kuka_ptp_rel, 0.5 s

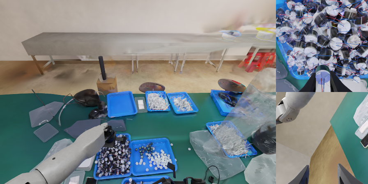R joints -15 -53 67 102 -84 -13 45, 318 -18 305, 0 100 1, 49 1 -87, 37. L joints 32 39 -55 -78 -32 24 62, 599 227 174, 17 -4 -98, -98 9 -17, 18. Torso joints -50. Base. Camera 155 60 991, 78 -1 -62, 0 -100 1

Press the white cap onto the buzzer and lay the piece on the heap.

R: GRIP(38.0)
L: PTP_REL {A1 -0.01, A2 -0.77, A3 -0.29, A4 1.76, A5 0.02, A6 -0.72, A7 -0.99}
L: GRIP(13.1)
